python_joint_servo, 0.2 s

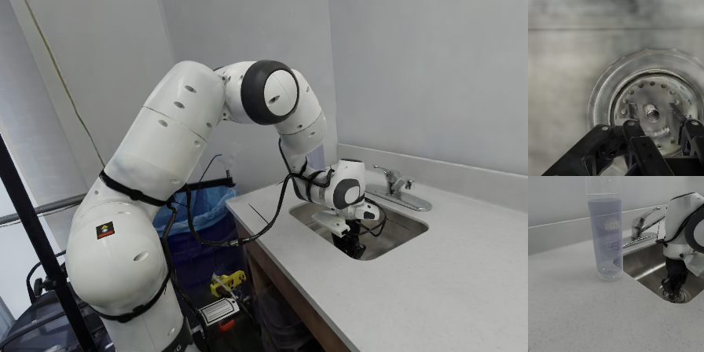R joints 5 43 6 -109 -5 145 17, 564 117 -156, -14 1 -99, 6 100 0, 32. Camera 69 -427 430, 40 86 -32, 87 -47 -17
arm.servo_j([0.092, 0.758, 0.099, -1.899, -0.080, 2.530, 0.298])
arm.gripper.move(0.032)

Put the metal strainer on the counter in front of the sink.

arm.servo_j([0.094, 0.765, 0.097, -1.893, -0.081, 2.531, 0.299])
